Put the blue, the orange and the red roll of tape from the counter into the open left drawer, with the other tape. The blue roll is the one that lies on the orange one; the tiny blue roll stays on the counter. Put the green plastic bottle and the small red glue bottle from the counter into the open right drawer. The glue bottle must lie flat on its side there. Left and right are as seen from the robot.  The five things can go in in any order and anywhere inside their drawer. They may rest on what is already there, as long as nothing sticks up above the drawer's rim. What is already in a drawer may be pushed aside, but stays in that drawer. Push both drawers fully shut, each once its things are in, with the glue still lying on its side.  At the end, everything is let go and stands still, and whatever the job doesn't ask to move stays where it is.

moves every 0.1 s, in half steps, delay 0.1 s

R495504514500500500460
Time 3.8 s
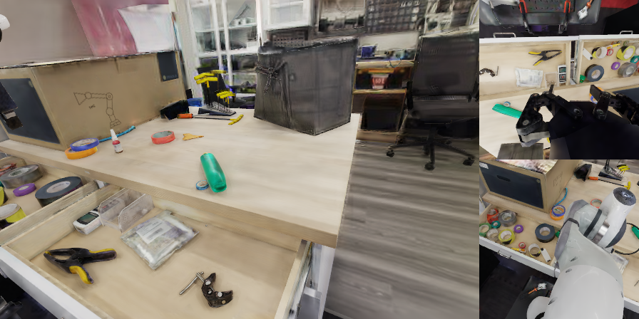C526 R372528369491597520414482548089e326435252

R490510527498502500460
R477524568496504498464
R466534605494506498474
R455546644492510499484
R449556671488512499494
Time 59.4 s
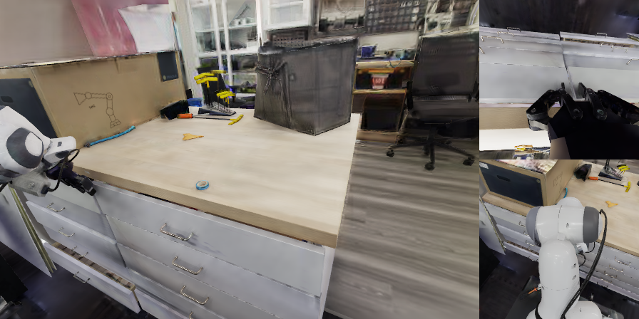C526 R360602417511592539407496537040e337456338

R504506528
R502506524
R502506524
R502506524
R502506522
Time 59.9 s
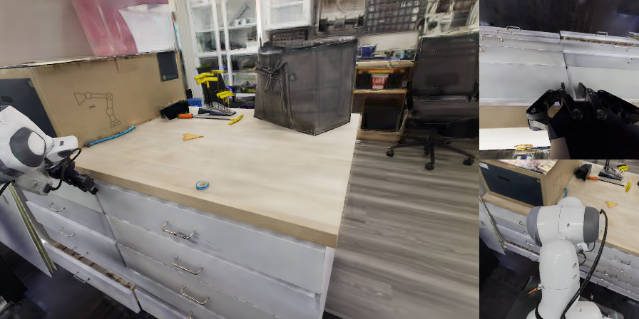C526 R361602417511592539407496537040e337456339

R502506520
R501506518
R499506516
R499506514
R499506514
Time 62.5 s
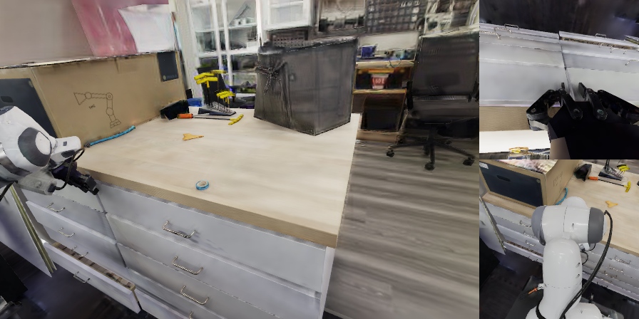C526 R360603418509592539406495533044e340456338

R452450403488496503540
R449436388482496505535
R458440395482496505526
R469444406484496503517
R482462423488498501507
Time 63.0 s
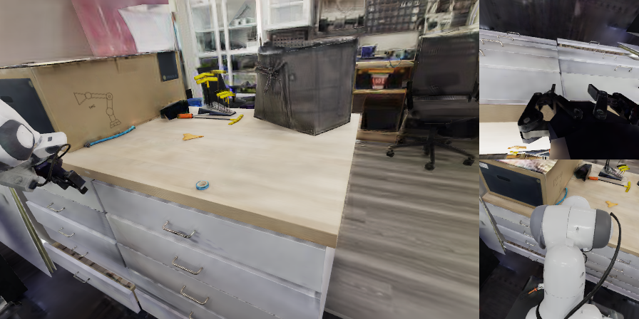C526 R354597411506593535405494532085e341450331

R485480435490498501500
R484494445492496501500
R484502449492496501500
R486502453494496500500
R486502455494496498500
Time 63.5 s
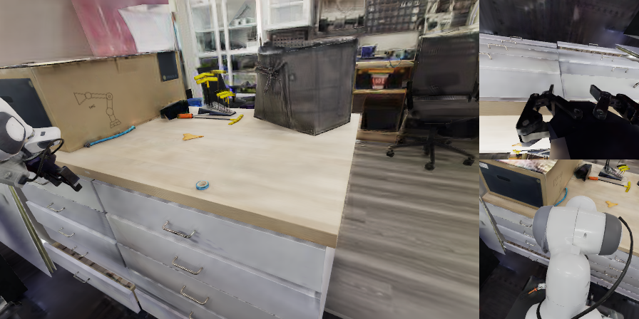C526 R353593407506594533406494533089e343445325

R489500461494496498500
R492496473
R497496484
R498496494
hold
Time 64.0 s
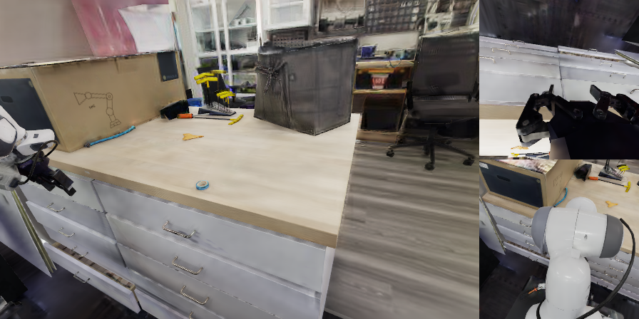C526 R351593402505595531405495531089e343444323

R502502504
R504504506
R504504506
R502504506
R500504506
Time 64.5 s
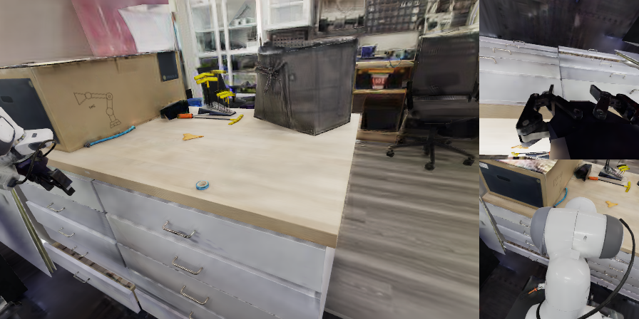C526 R351593401506595530405496531089e343443322

R500504504
R500504504
R500504504
R500504504
R500504504
R500504504
R500504504
R500504504
hold
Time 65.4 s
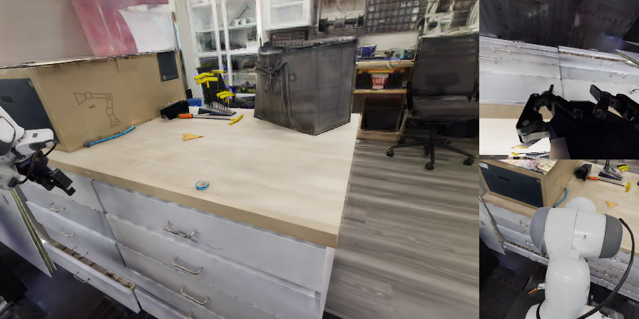C526 R351593402506595530405496531089e343443322

hold
hold
hold
hold
hold
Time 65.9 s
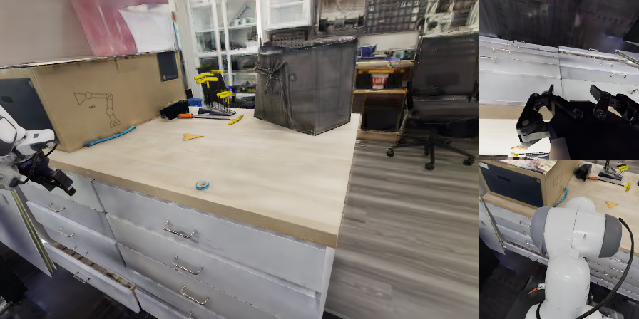C526 R352593402506595530405496531089e343444323

done
